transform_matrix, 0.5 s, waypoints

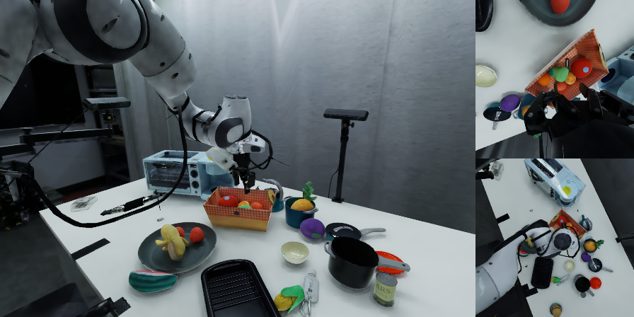R 718 122 162, 22 17 -96, 21 95 22, 60. Camera 110 -418 499, 71 65 -27, 66 -75 -5
matrix: -0.952 0.209 0.223 0.718 0.249 0.953 0.173 0.122 -0.176 0.220 -0.959 0.162; gripper: 0.060

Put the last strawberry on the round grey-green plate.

matrix: -0.935 0.279 0.219 0.766 0.328 0.915 0.236 0.102 -0.135 0.292 -0.947 0.151
